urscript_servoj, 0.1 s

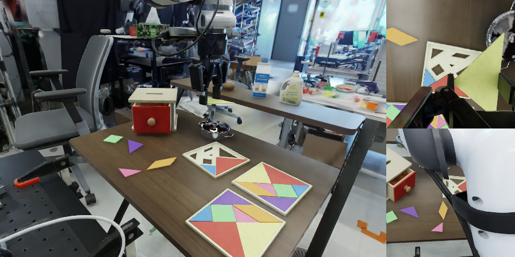R joints 25 40 -26 -94 18 130 75, 686 24 149, 1 -3 -100, 99 13 0, 59. Camera 249 -348 318, 65 64 -41, 71 -70 4
servoj([0.4331, 0.6934, -0.4599, -1.6460, 0.3127, 2.2766, 1.3104])
rq_move(87)

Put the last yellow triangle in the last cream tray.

servoj([0.3314, 0.7559, -0.4453, -1.6079, 0.3752, 2.2875, 1.2798])
rq_move(200)
